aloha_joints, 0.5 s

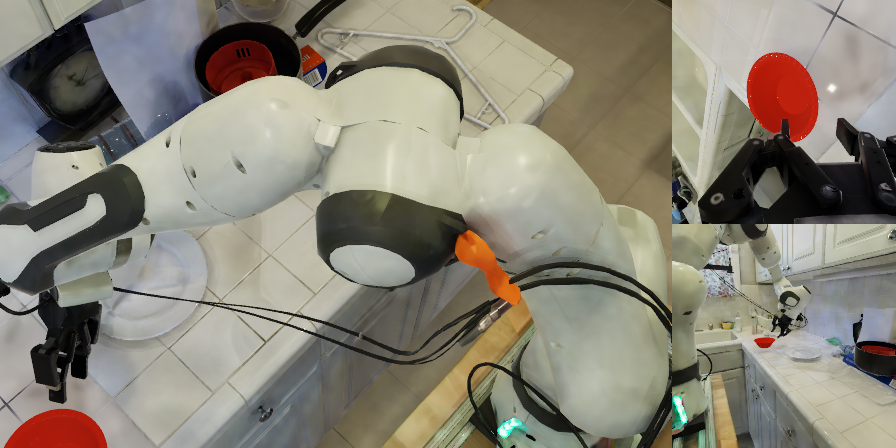R joints 32 35 0 -102 49 126 150, 481 452 102, -32 54 -78, 39 -67 -63, 55. Camera 14 410 1077, 33 -35 -87, -73 -69 0
[0.558, 0.605, 0.001, -1.788, 0.858, 2.202, 2.624, 0.62]

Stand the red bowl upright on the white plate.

[0.592, 0.713, 0.014, -1.748, 0.917, 2.274, 2.589, 0.40]
